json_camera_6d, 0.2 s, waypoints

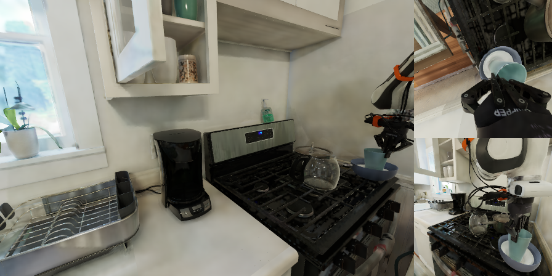R 832 79 773, 3 95 32, -17 -31 93, 4. Camera 453, -4 -97 -22
{"arm": {"position": [0.832, 0.079, 0.773], "rotation": [-0.985, 0.080, -0.152, -0.170, -0.312, 0.935], "gripper": 0.004}}

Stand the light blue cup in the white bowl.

{"arm": {"position": [0.832, 0.083, 0.778], "rotation": [-0.986, 0.072, -0.153, -0.169, -0.340, 0.925], "gripper": 0.003}}
